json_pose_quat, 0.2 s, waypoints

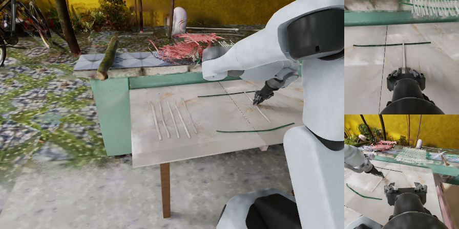R 298 -322 187, 78 22 -58, 27 -96 -1, 90. L 438 -68 15, 42 -3 -90, -6 -100 1, 23. Camera -363 597 655, 77 -18 -61, -23 -97 0
{"right": {"position": [0.298, -0.322, 0.187], "rotation": [0.065, -0.881, -0.119, -0.454], "gripper": 0.090}, "left": {"position": [0.438, -0.068, 0.015], "rotation": [0.009, 0.976, -0.026, 0.218], "gripper": 0.023}}

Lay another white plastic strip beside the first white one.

{"left": {"position": [0.440, -0.069, 0.021], "rotation": [0.009, 0.974, -0.032, 0.222], "gripper": 0.028}}
